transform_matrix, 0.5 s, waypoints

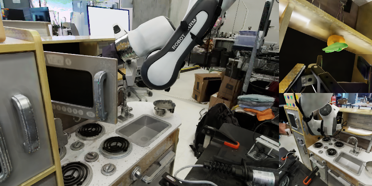R 768 68 311, 76 42 -49, -57 80 -21, 65. Camera 222 402 476, 59 -72 -36, -76 -65 4
matrix: -0.304 -0.569 0.764 0.768 -0.436 0.796 0.420 0.068 -0.847 -0.205 -0.490 0.311; gripper: 0.065

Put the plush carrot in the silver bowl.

matrix: -0.292 -0.590 0.753 0.828 -0.443 0.781 0.440 0.102 -0.847 -0.205 -0.490 0.269
